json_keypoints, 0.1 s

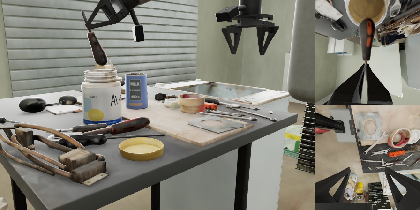R 298 -176 202, -1 0 -100, 100 2 -1, 89. L 501 187 268, 26 78 -57, -95 32 0, 6. Camera -194 450 221, 81 -55 -22, -56 -83 0
{"right": {"points": [298.8, -176.2, 322.5, 243.1, -176.9, 203.0, 352.4, -175.0, 202.0]}, "left": {"points": [469.5, 93.1, 335.6, 488.6, 191.1, 267.8, 513.0, 182.9, 267.7]}}

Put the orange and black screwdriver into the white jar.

{"right": {"points": [296.9, -175.1, 321.5, 241.6, -175.8, 202.0, 350.0, -173.9, 201.0]}, "left": {"points": [465.8, 86.7, 333.2, 489.6, 185.9, 269.1, 508.5, 179.2, 269.0]}}
